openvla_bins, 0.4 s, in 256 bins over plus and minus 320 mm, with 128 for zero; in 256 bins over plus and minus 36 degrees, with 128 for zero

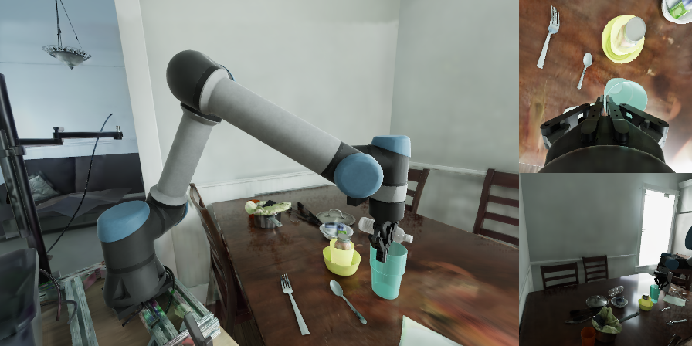R 320 210 545, 6 97 22, 76 -19 62, 4. Camera 475, -4 -98 -21

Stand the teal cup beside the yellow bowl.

128 128 128 128 128 128 0
